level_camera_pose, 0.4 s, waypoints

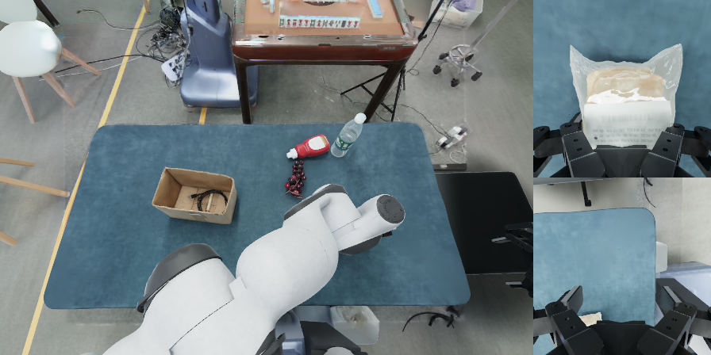R 551 574 32, 0 100 -3, -6 -3 -100, 85. L 283 848 141, 0 100 0, 16 0 -99, 64. Camera 874, 1 92 39, 100 -1 0
R638644258500600497494497400085 L571712285500600500516500401064

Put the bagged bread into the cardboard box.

R638643258 L561686287500600500516500401065
